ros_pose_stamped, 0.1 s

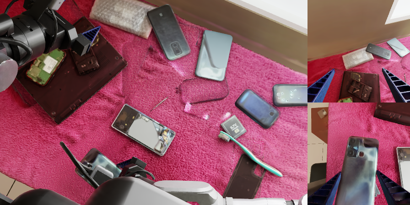R 143 108 62, 2 59 -81, 100 -4 0, 79. L 437 317 227, 78 -21 -59, -26 -96 -1, 103. Camera 136 -9 1121, 21 10 -97, 44 -90 0
right_pose: {position: {x: 0.1429, y: 0.1077, z: 0.0624}, orientation: {x: -0.685, y: -0.660, z: -0.223, w: 0.213}}
right_gripper: {position: 0.0790}
left_pose: {position: {x: 0.4368, y: 0.3170, z: 0.2274}, orientation: {x: 0.882, y: -0.120, z: 0.451, w: 0.057}}
left_gripper: {position: 0.1034}

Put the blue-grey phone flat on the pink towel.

right_pose: {position: {x: 0.1135, y: 0.1460, z: 0.0401}, orientation: {x: -0.621, y: -0.721, z: -0.201, w: 0.232}}
right_gripper: {position: 0.0612}
